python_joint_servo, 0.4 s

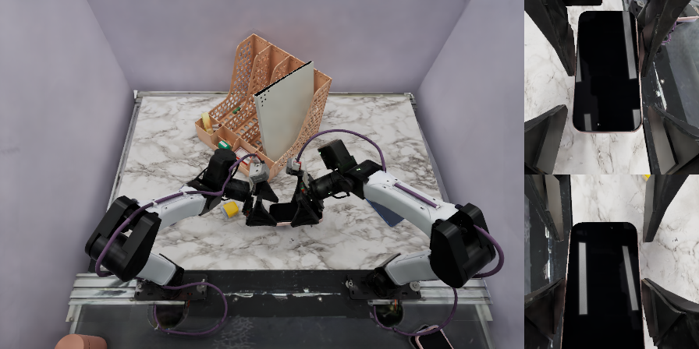R joints 33 80 53 -33 -50 -28, 182 -45 146, -14 82 -55, 94 -7 -35, 75. L joints -33 83 37 15 64 7, 186 11 147, -17 -96 -23, -93 8 36, 84. Camera -168 52 958, 50 -1 -87, 0 -100 1
right.servo_j([0.576, 1.397, 0.930, -0.569, -0.867, -0.494])
right.gripper.move(0.075)
left.servo_j([-0.568, 1.455, 0.653, 0.268, 1.122, 0.118])
left.gripper.move(0.084)

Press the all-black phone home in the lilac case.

right.gripper.move(0.061)
left.gripper.move(0.057)
